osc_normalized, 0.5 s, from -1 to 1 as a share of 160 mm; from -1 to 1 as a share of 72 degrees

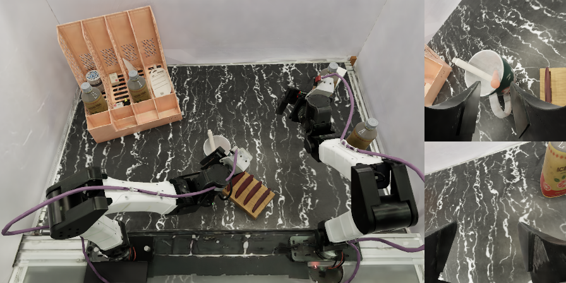R 430 -245 153, 95 3 -30, -7 -95 -30, 91. L 243 -5 127, 86 -38 -34, -51 -72 -48, 41. Camera -178 -3 938, 51 3 -86, 0 -100 -3

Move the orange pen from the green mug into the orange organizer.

[0.000, 0.000, 0.000, 0.000, 0.000, 0.000, -1.00, 0.030, 0.001, -0.023, 0.007, 0.005, 0.009, 0.11]
